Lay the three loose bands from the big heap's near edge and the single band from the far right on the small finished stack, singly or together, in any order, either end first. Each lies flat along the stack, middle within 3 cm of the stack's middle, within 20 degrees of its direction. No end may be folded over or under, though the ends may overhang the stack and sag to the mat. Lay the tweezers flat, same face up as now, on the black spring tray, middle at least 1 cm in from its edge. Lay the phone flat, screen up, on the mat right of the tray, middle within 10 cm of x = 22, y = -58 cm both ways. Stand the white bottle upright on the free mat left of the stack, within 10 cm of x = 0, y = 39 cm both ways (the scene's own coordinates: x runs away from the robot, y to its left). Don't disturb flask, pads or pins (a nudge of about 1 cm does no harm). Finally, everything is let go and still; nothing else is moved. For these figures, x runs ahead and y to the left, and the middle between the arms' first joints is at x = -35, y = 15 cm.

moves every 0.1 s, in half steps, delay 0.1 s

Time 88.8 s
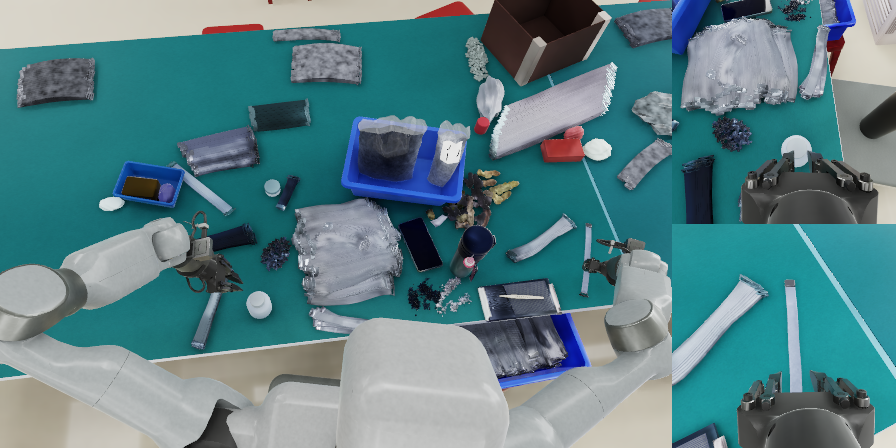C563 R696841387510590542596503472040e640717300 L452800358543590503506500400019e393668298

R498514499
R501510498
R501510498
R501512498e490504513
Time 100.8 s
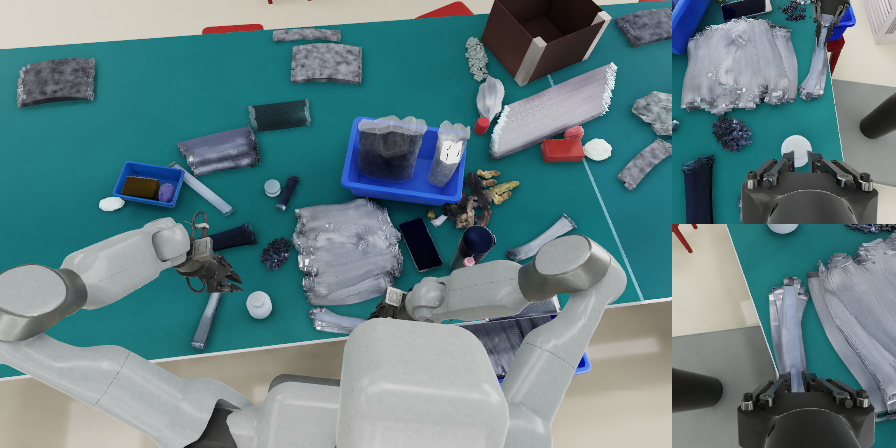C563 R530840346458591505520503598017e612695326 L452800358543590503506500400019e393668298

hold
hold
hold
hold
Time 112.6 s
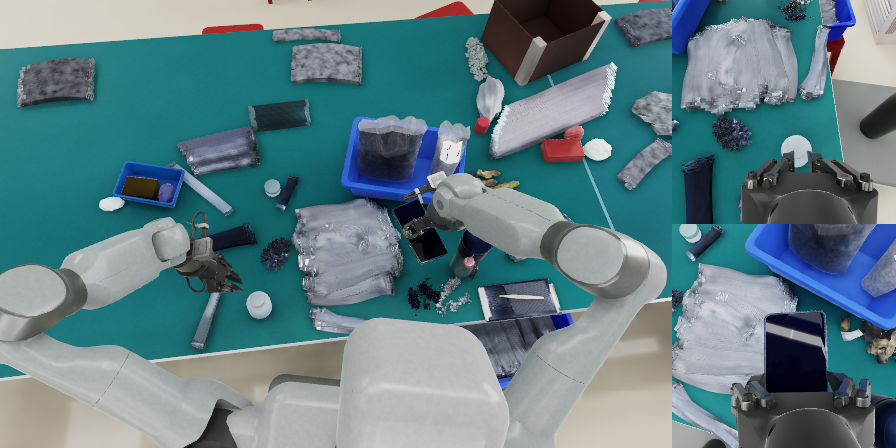C563 R563790394485596524591504542081e605661313 L452800358543590503506500400019e393668298

R581428513507500497490
R575460507506518501490
R573482495503522502490e493470468
R546486497503512502490e468466483
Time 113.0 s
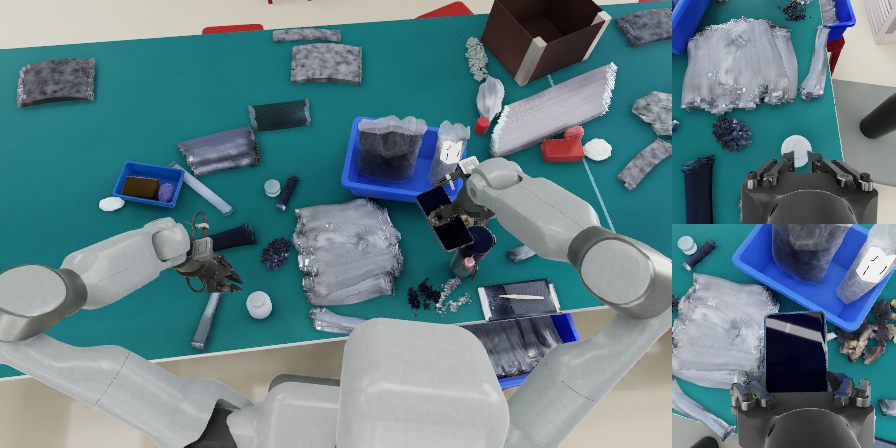C563 R577779395485595526592503539081e607653304 L452800358543590503506500400019e393668298

R552490499502510497490
R560494494504512498490
R572498492503516499490e491482483
R550496495502512501490e474480494
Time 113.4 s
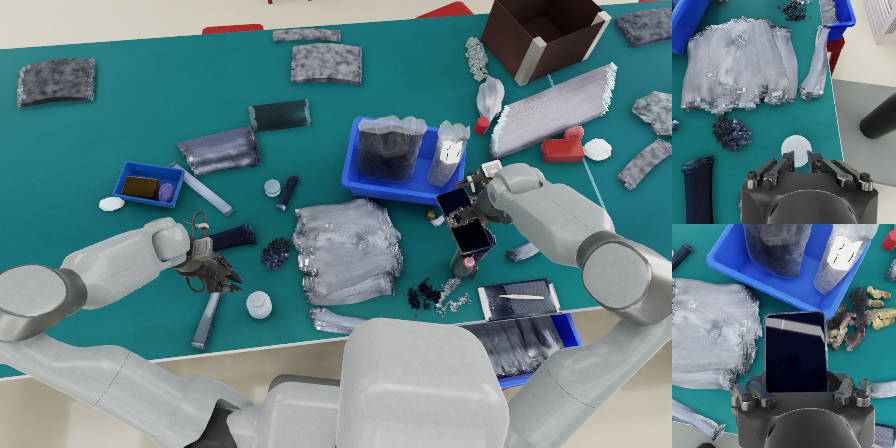C563 R589778393488595529595503531081e605649300 L452800358543590503506500400019e393668298

R553494497502510497490
R560492496503512499490
R572496492503516502490
R552496499504512500490e503496490
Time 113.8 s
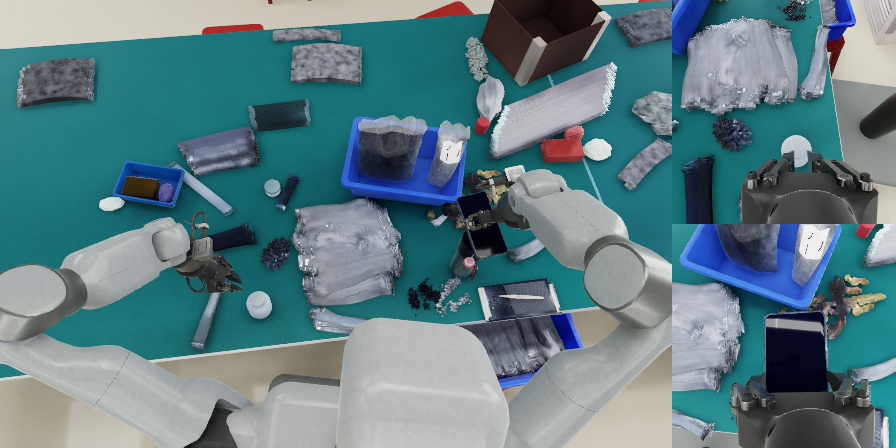C563 R601778391491595530597502522081e605647298 L452800358543590503506500400019e393668298

R549494499504510500490e501496491
R559496495503512499490
R574496493503516499490
R552494499504510500490
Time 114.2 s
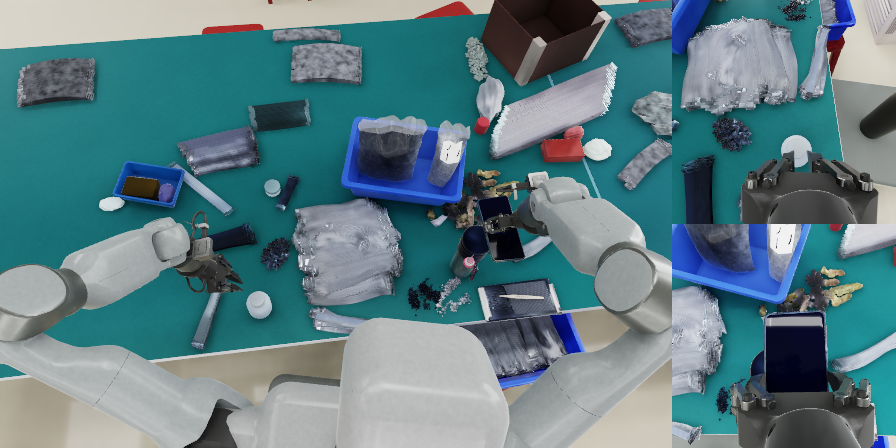C563 R612779388494595532599502513081e607647296 L452800358543590503506500400019e393668298

R552496503504510500490
R562500502503514502490
R575504496503518502490e545520480
R550504497502512501490e542518481
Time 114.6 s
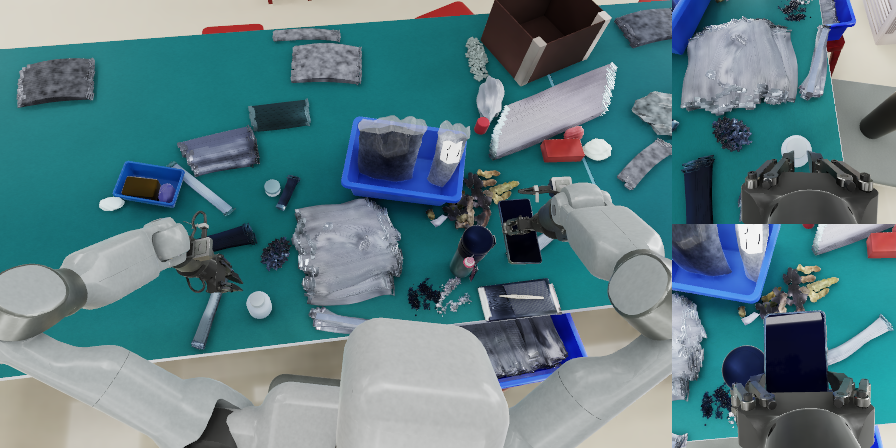C563 R624780387496594533600502504081e612649294 L452800358543590503506500400019e393668298

R547510503504510500490
R554514507504512500490
R568524499503514499490
R551518500503510499490e536526491
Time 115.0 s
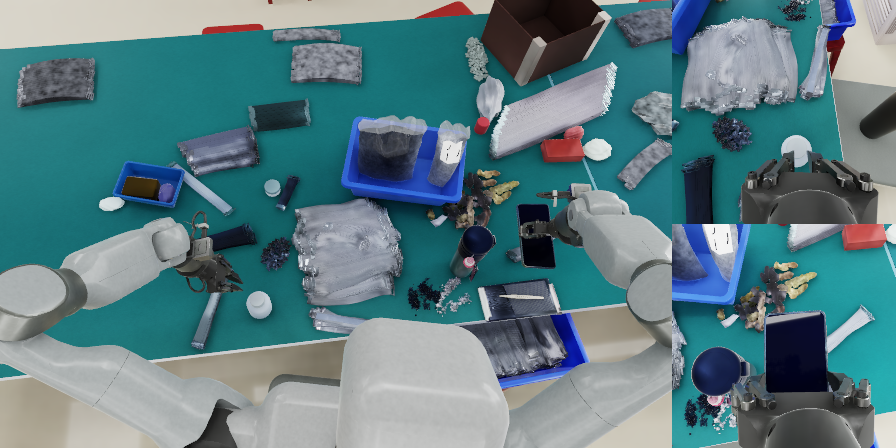C563 R635783385499594534600503496081e619653292 L452800358543590503506500400019e393668298

R546524502502510501490e540532491
R547532507503512502490
R558540504503512499490
R542528504503508499490
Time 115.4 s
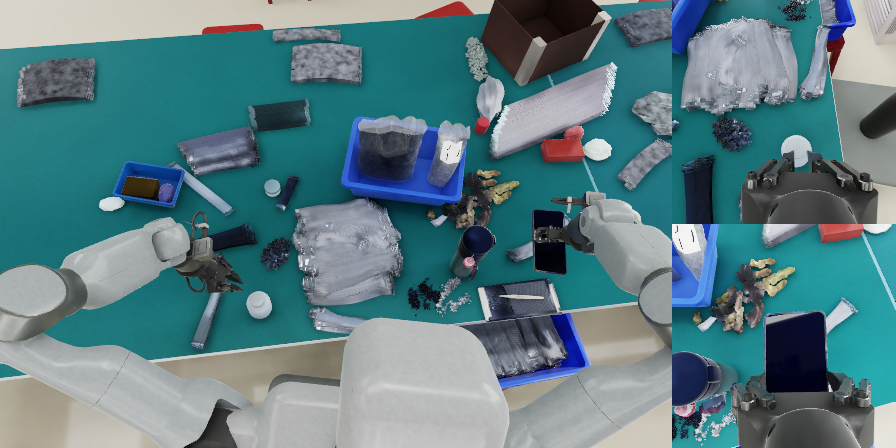C563 R646790384502594535599502488081e625659291 L452800358543590503506500400019e393668298

R543530502503508499490e533536496
R550536506503510499490e537546496
R555544505503514502490
R539530505502510501490
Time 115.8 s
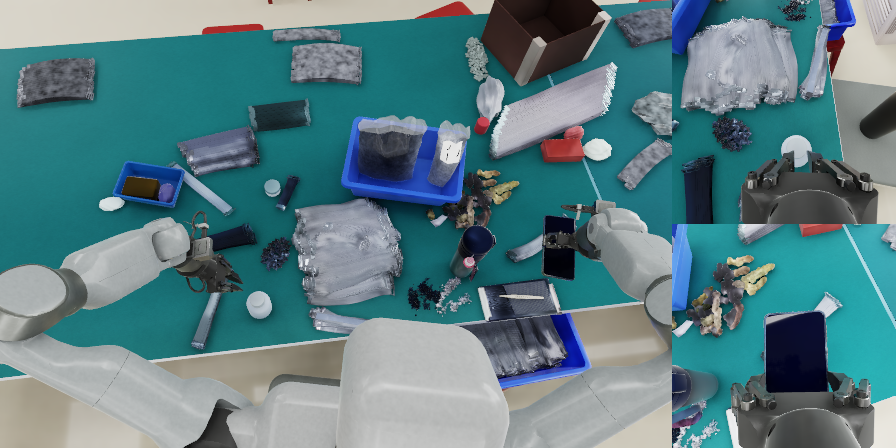C563 R655798384505593535598502482081e630666292 L452800358543590503506500400019e393668298

R541530506503508499490
R548536510503510499490e523542504
R556544503502512501490e526550506
R539530505502508501490
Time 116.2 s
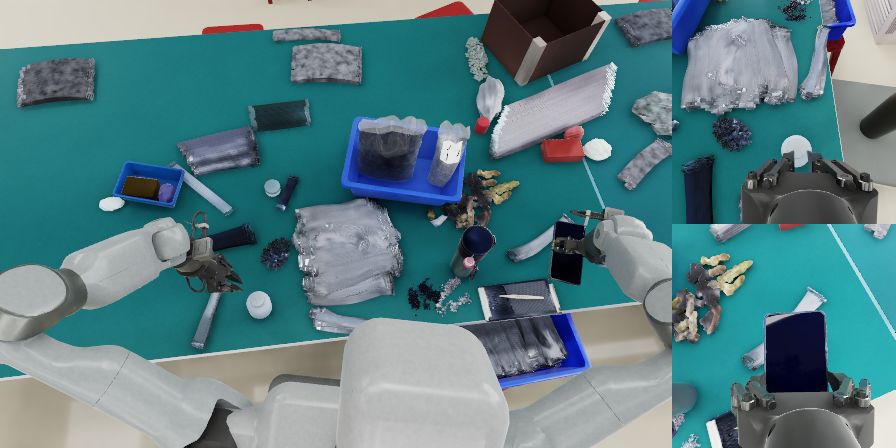C563 R664805383507593535597502475081e634673293 L452800358543590503506500400019e393668298

R541530506503508499490
R547536512504510500490
R558546504503512499490
R540532503503508499490
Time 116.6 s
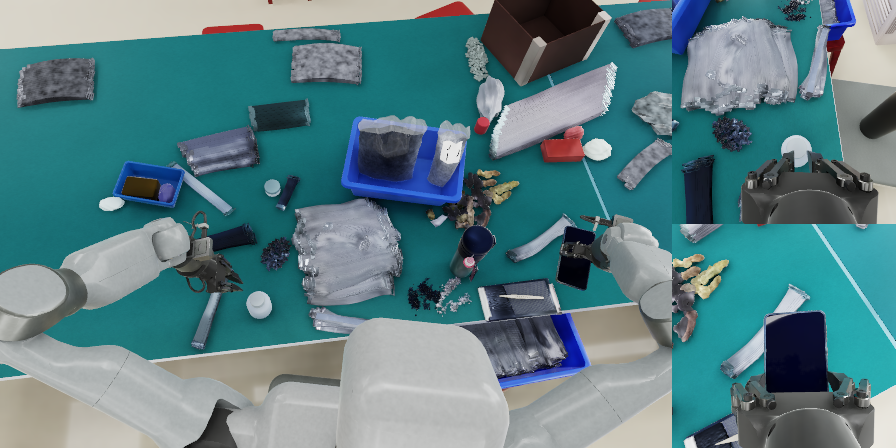C563 R673813383509593535595502468081e636680296 L452800358543590503506500400019e393668298

R539530505503508499490
R548534510504510500490
R560544505503512499490
R542532504501510498490
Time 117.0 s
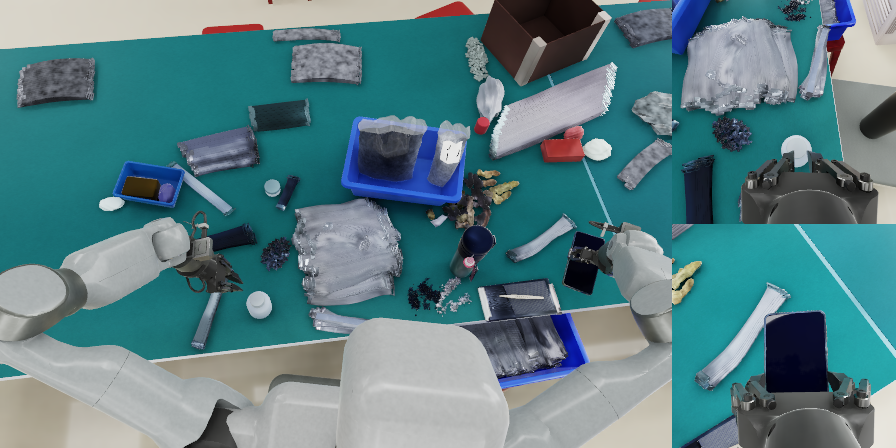C563 R682821383512593535592503462081e637688299 L452800358543590503506500400019e393668298

R536536505500508500490
R539544512502508501490
R546552509500508500490
R530538509
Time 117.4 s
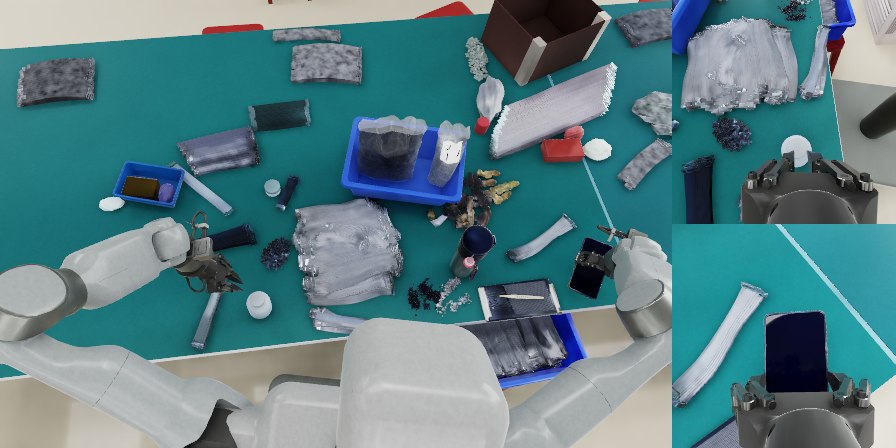C563 R691830382513593534590503456081e637698303 L452800358543590503506500400019e393668298

R521532512498502499490
R513530517
R510530518500502500490
R508526514
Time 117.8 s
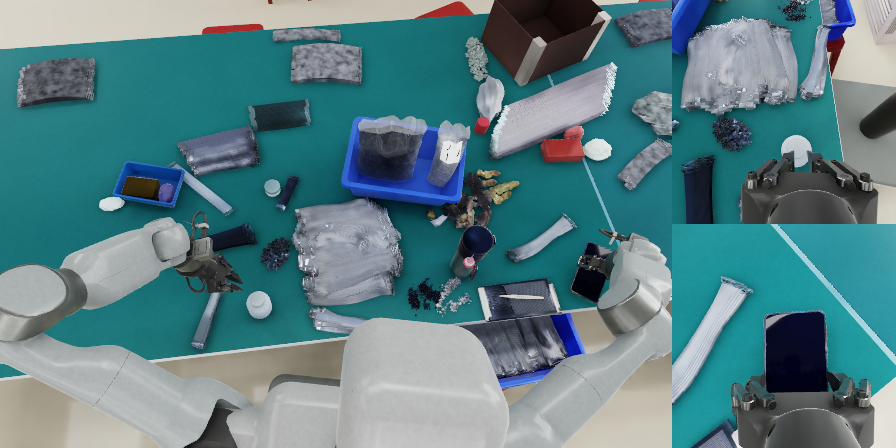C563 R695837382514594532588503453081e636707307 L452800358543590503506500400019e393668298

R507518516500500500490
R505514515
R504510516
R501508514500500500490
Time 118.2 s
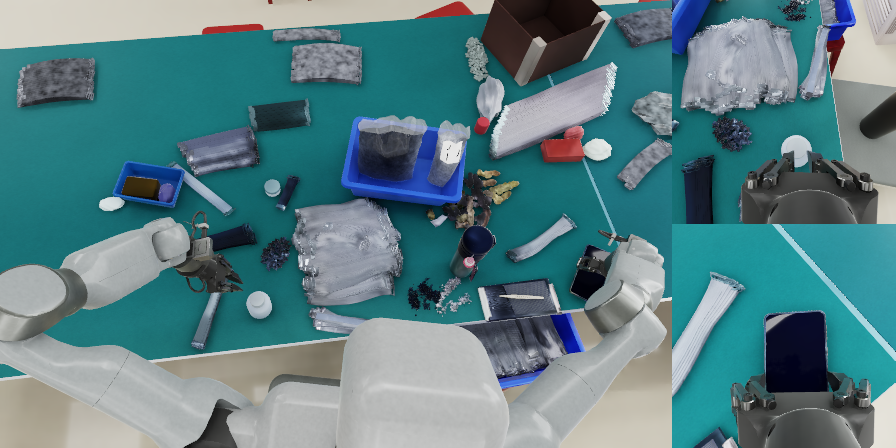C563 R697842383514594531588502452081e634714309 L452800358543590503506500400019e393668298

R501506514e501524498
R500504516e502522497
R503504514
R508504507
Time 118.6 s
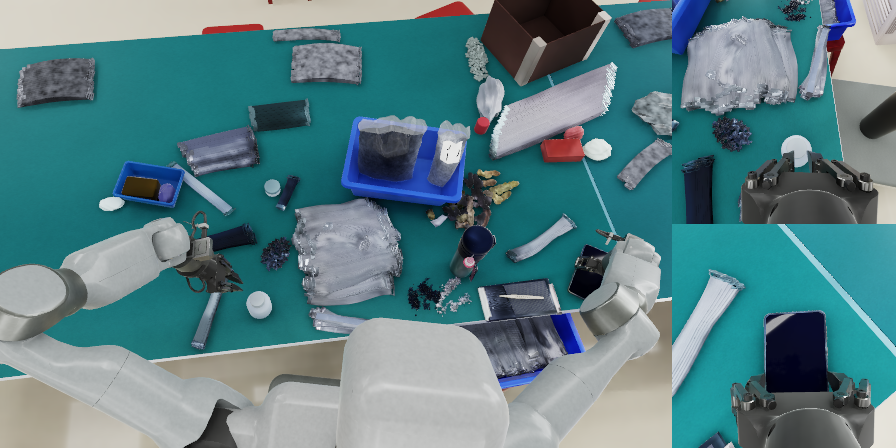C563 R697844384514594530588502452081e634718309 L452800358543590503506500400019e393668298

R504500509
R498498511
R498498511
R499496509
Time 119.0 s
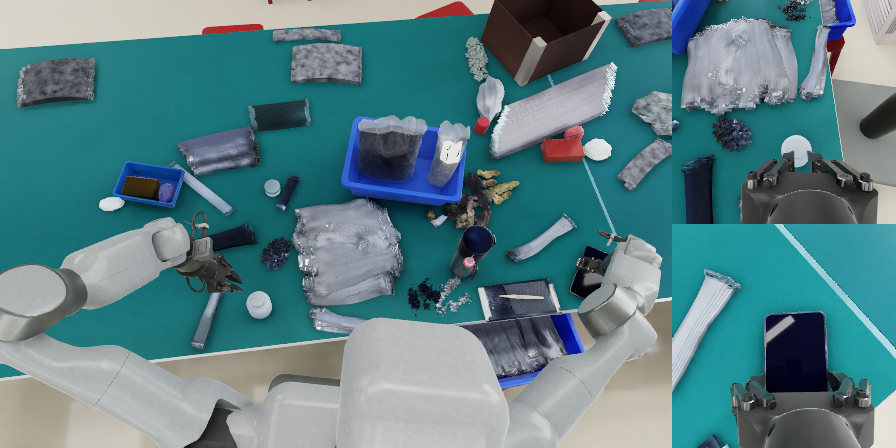C563 R698845383514594530588502452081e634720309 L452800358543590503506500400019e393668298

R498496511
R499496509
R498496508
hold
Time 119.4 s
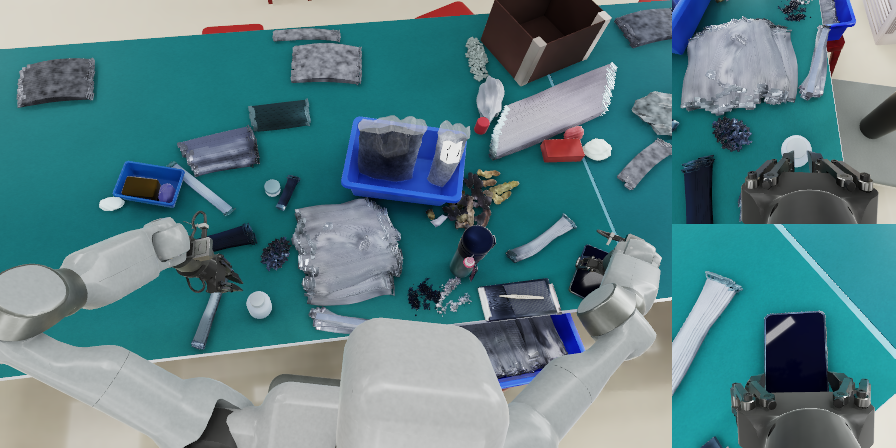C563 R698845384514594531588502452081e633720309 L452800358543590503506500400019e393668298

hold
hold
hold
R500500500499500502514
R500500500499500502509
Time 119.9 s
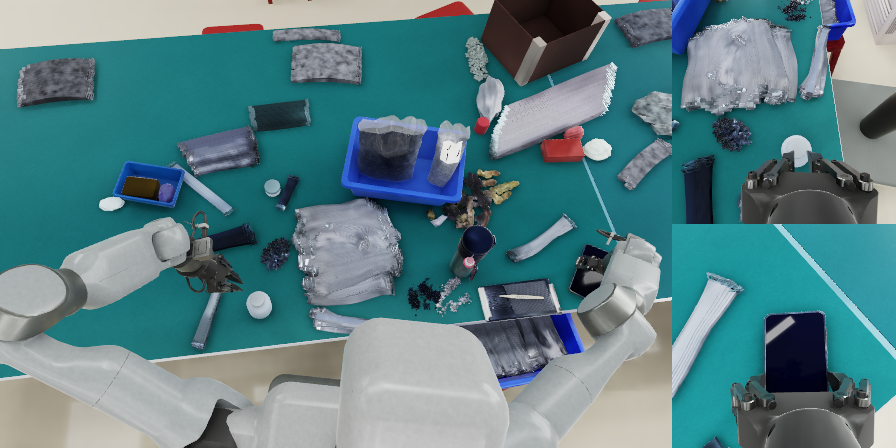C563 R697844385514594531588503452081e633720309 L452800358543590503506500400019e393668298

R503500499500500500508
R499504497
R499504495
R500502496
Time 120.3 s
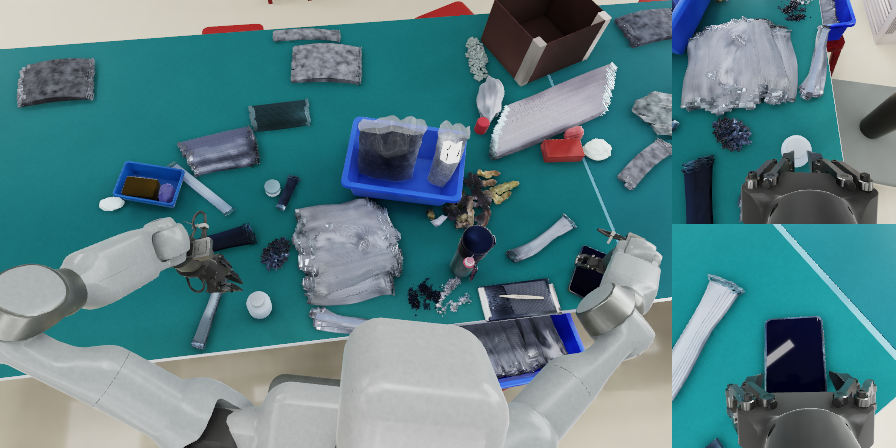C563 R698844385514594531588503452089e633720309 L452800358543590503506500400019e393668298

hold
R501472498
R501444498
R501420494
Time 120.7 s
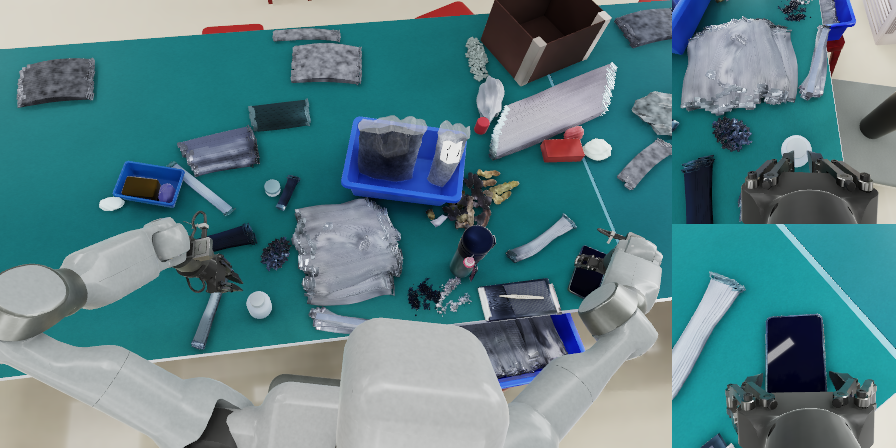C563 R697842384513594530588503453089e634717308 L452800358543590503506500400019e393668298

R497418486
R490412471
R483408458
R479406453
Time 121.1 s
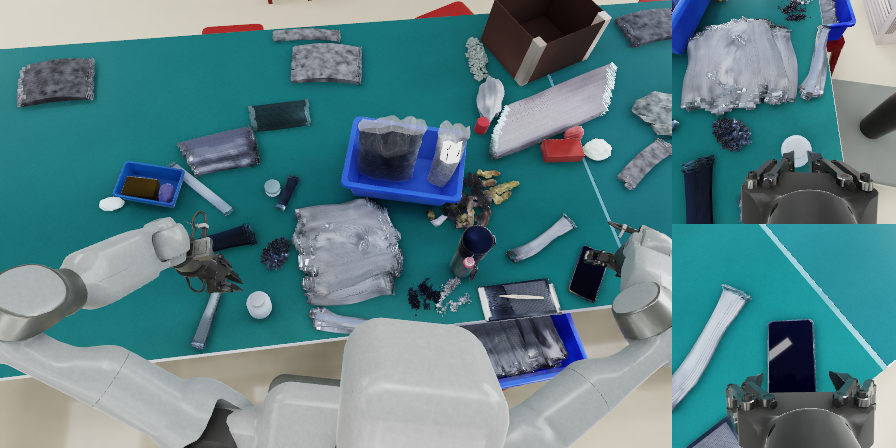C563 R696826380514595529588502453089e639700301 L452800358543590503506500400019e393668298

R478406454e517408424
R485442475e504444458
R497478493
hold
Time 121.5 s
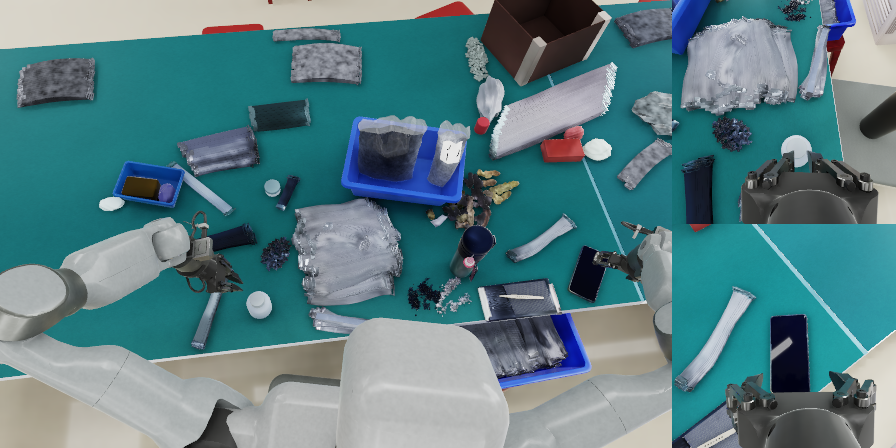C563 R693812373513594531588503453089e642685290 L452800358543590503506500400019e393668298

hold
hold
hold
hold
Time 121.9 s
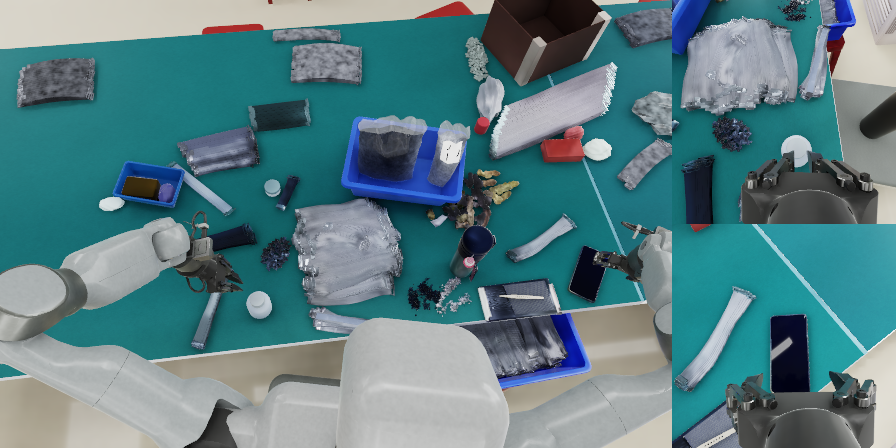C563 R693812373513594531588503452089e642685290 L452800358543590503506500400019e393668298

hold
hold
hold
hold
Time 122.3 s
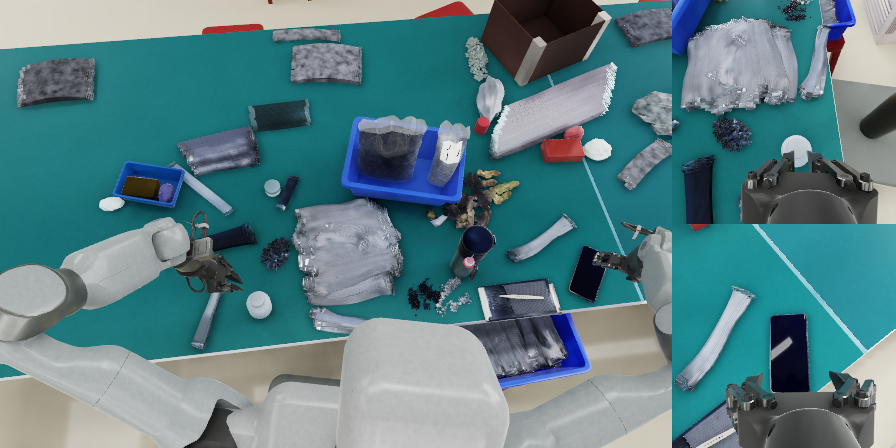C563 R693812373513594531588503452089e642685290 L452800358543590503506500400019e393668298

hold
hold
hold
hold
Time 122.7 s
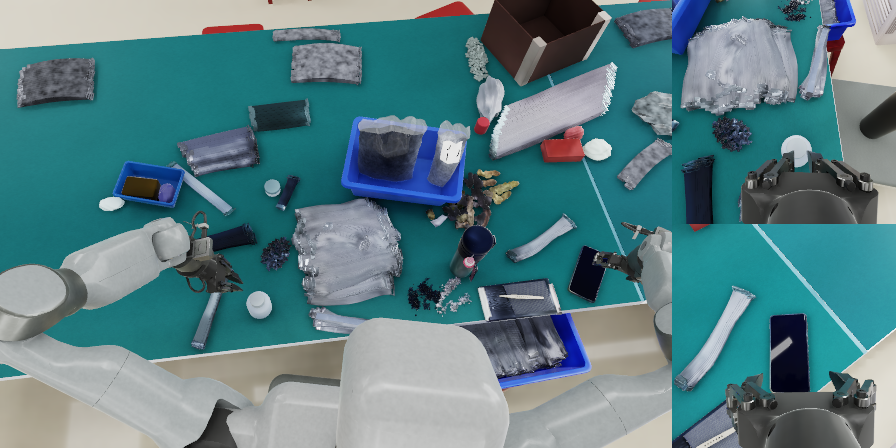C563 R693812373513594531588503452089e642685290 L452800358543590503506500400019e393668298

done
